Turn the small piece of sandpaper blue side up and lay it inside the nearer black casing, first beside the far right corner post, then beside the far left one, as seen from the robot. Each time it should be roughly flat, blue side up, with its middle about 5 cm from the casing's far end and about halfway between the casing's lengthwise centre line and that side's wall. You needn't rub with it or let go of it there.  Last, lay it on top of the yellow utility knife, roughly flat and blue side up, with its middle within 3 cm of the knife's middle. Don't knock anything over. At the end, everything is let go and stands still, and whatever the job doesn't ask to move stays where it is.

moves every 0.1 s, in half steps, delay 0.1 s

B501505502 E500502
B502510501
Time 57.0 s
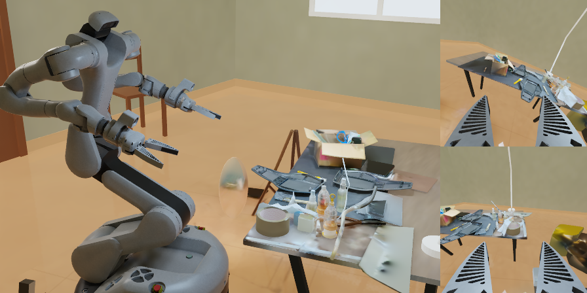C519 R460648645589536471469500405119e311610713 L499648766589535472482469406119e339609803 E500539

B504514501
B505518500
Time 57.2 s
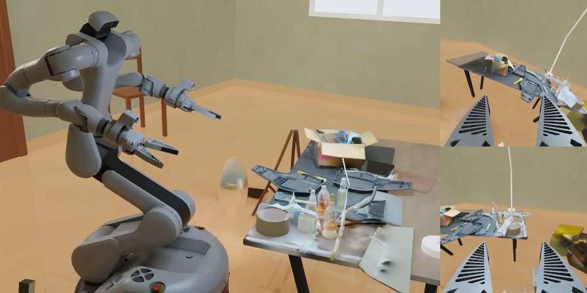C519 R461648646589536471469500405119e311610714 L499648767589535472482469406119e339609803 E500539

B506520500
B506521500
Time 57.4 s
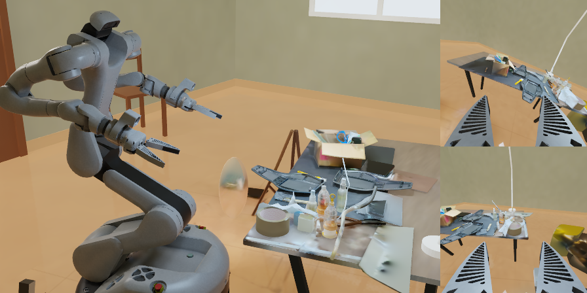C519 R462648647589536471469500405119e312610716 L500648769589535472482469406119e340609805 E500539

B506521500
B507521500
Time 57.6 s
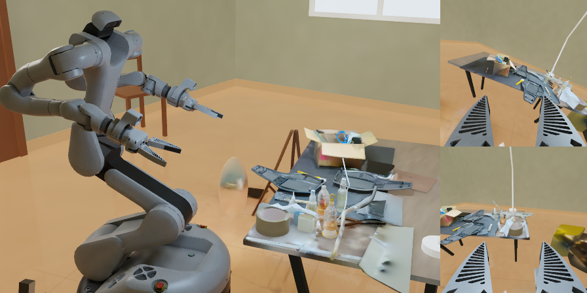C519 R463648649589536471469500405119e313610718 L501648771589535472482469406119e341609807 E500539

B507521500
B507521500
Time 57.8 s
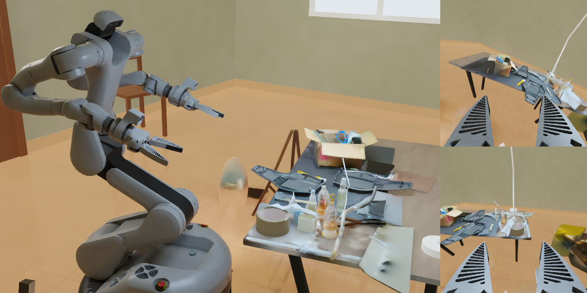C519 R464648652589536471469500405119e315610720 L502648773589535472482469406119e343609809 E500539

B507521500
B507521500
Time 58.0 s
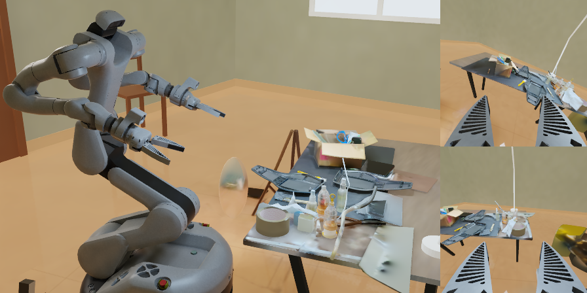C519 R465648654589536471469500405119e316610722 L504648775589535472482469406119e344609811 E500539

B507521500
B507521500
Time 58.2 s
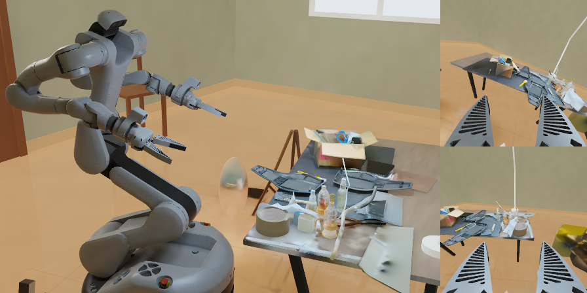C519 R467648656589536471469500405119e317610724 L505648777589535472482469406119e345609813 E500539

B506522500
B506522500
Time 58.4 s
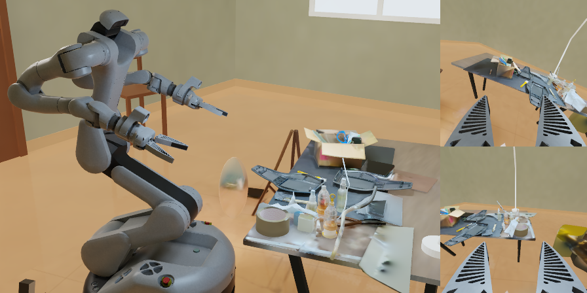C519 R468648658589536471469500405119e319610726 L506648779589535472482469406119e347609815 E500539

B506522500
B507521500
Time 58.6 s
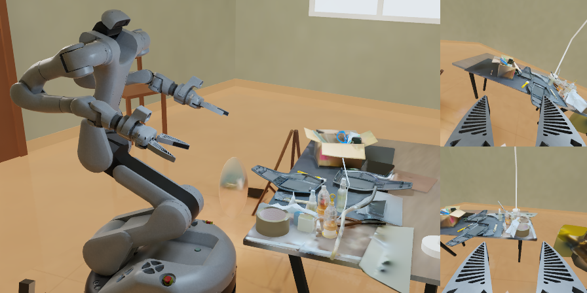C519 R469648660589536471469500405119e320610728 L508648781589535472482469406119e348609817 E500539

B507521500
B507521500
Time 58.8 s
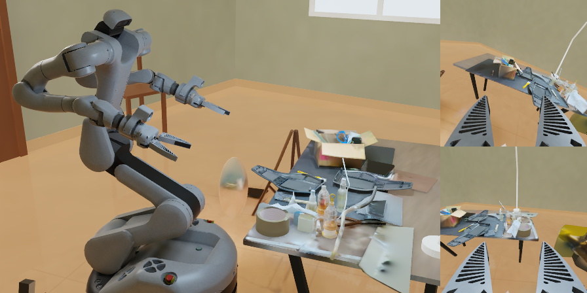C519 R471648662589536471469500405119e321610730 L509648783589535472482469406119e349609820 E500539

B507521500
B507521500
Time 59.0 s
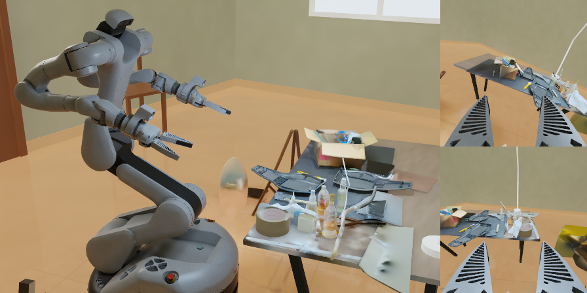C519 R472648664589536471469500405119e323610732 L510648785589535472482469406119e351609822 E500539

B507521500
B507521500
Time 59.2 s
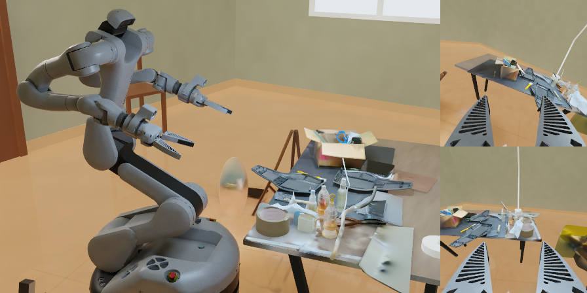C519 R473648666589536471469500405119e324610734 L512648788589535472482469406119e352609824 E500539

B507521500
B507521500
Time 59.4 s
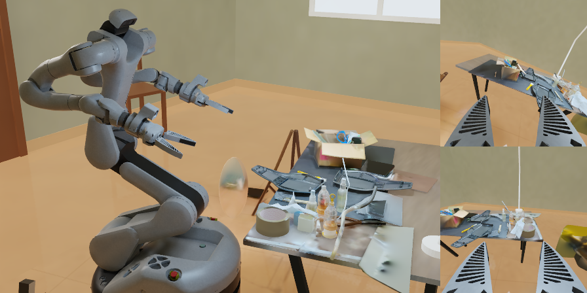C519 R475648668589536471469500405119e325610736 L513648790589535472482469406119e353609826 E500539

B506522500
B506522500
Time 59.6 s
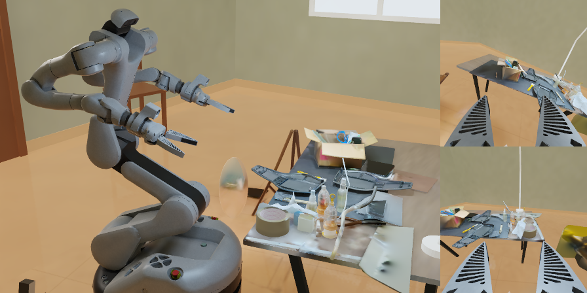C519 R476648670589536471469500405119e327610738 L515648792589535472482469406119e355609828 E500539

B506522500
B507521500
